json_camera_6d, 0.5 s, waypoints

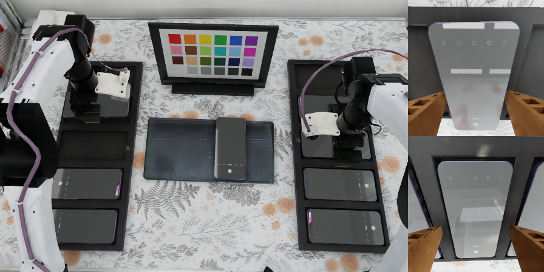R 319 11 895, 2 39 92, 4 -92 39, 88. L -270 -85 938, 2 41 91, 1 91 -41, 75. Camera 863, -2 -42 -91
{"right": {"position": [0.319, 0.011, 0.895], "rotation": [-0.999, -0.029, 0.031, 0.039, -0.919, 0.392], "gripper": 0.088}, "left": {"position": [-0.270, -0.085, 0.938], "rotation": [1.000, -0.012, -0.013, 0.006, 0.914, -0.406], "gripper": 0.075}}

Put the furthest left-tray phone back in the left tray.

{"right": {"position": [0.320, 0.011, 0.895], "rotation": [-0.999, -0.028, 0.033, 0.039, -0.919, 0.392], "gripper": 0.089}, "left": {"position": [-0.272, -0.082, 0.946], "rotation": [1.000, 0.006, -0.031, -0.018, 0.916, -0.401], "gripper": 0.063}}
